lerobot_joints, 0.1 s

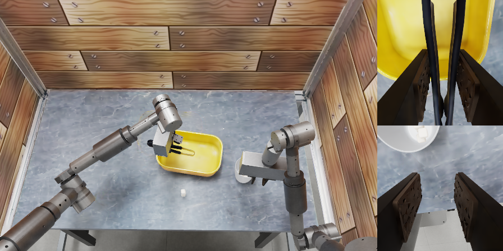R joints 127 -104 -79 -112 9 143 28, 335 -264 152, -1 0 -100, -15 -99 0, 29. L joints 23 110 -64 -67 -37 111 38, 472 45 122, 0 0 -100, -97 22 0, 21. Camera -34 -44 1188, 49 1 -87, 1 -100 -1
{"right_j1.pos": 127.0, "right_j2.pos": -104.4, "right_j3.pos": -78.7, "right_j4.pos": -112.5, "right_j5.pos": 9.4, "right_j6.pos": 143.1, "right_j7.pos": 27.5, "right_grip.pos": 37, "left_j1.pos": 22.7, "left_j2.pos": 110.4, "left_j3.pos": -63.8, "left_j4.pos": -67.1, "left_j5.pos": -37.2, "left_j6.pos": 111.4, "left_j7.pos": 37.8, "left_grip.pos": 27}

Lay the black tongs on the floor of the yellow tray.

{"right_j1.pos": 127.0, "right_j2.pos": -104.4, "right_j3.pos": -78.7, "right_j4.pos": -112.5, "right_j5.pos": 9.4, "right_j6.pos": 143.1, "right_j7.pos": 27.5, "right_grip.pos": 35, "left_j1.pos": 16.5, "left_j2.pos": 115.5, "left_j3.pos": -63.6, "left_j4.pos": -55.5, "left_j5.pos": -36.7, "left_j6.pos": 105.4, "left_j7.pos": 35.8, "left_grip.pos": 22}
